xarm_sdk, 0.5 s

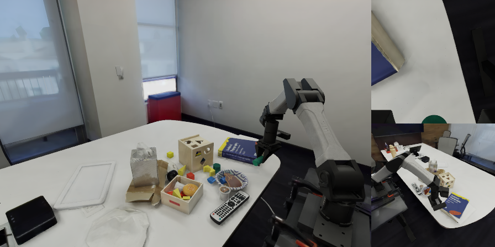R 303 -325 89, 1 2 -100, -95 32 -1, 27. Camera 42 539 602, 61 -71 -36, -76 -65 -2
arm.set_servo_cartesian([302.9, -324.9, 88.6, -179.6, 1.1, -108.9])
arm.set_gripper_position(309)

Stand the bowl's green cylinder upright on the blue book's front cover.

arm.set_servo_cartesian([331.2, -358.0, 118.8, -180.0, -22.0, -109.6])
arm.set_gripper_position(186)
